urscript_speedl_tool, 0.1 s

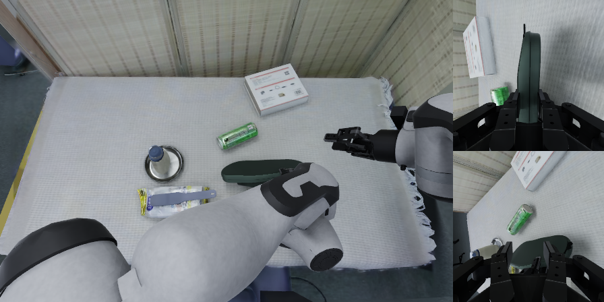R 296 621 277, -62 69 38, 68 71 -18, 42. L 184 763 223, -5 69 72, 10 72 -69, 21. Camera 869, 1 93 37, 100 -1 0

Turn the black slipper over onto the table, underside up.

speedl(in_tool([0.000, 0.000, 0.000, 0.00, 0.00, 0.00]), a=5) # right
rq_move(128) # right
speedl(in_tool([0.006, 0.005, 0.004, 0.00, 0.00, 0.00]), a=5) # left
rq_move(255) # left
